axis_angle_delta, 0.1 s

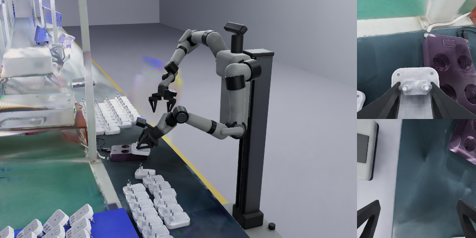R 343 -136 163, 21 39 -89, 94 16 30, 89. L 537 124 106, 70 -37 -61, -28 -93 23, 34. Camera 921 1695 819, -32 -88 -34, -94 35 0

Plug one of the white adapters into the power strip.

right position: 1.3 0.9 0.9; rotation: 0.76 -0.50 0.42 9.0
left position: -1.3 -1.3 1.8; rotation: -0.84 -0.49 -0.24 10.1; gripper: 0.0
